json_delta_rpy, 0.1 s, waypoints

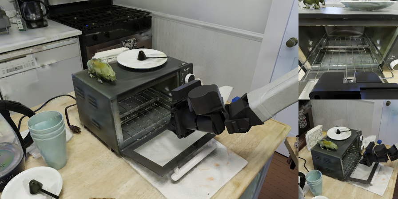R 524 -143 69, 69 -62 -36, -67 -75 1, 0. Camera 513 464 535, 11 -85 -51, -99 -12 0

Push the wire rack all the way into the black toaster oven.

{"arm": {"position": {"x": 31.7, "y": -17.3, "z": 8.5}, "rotation": {"roll": -0.3, "pitch": 0.2, "yaw": 2.8}}}
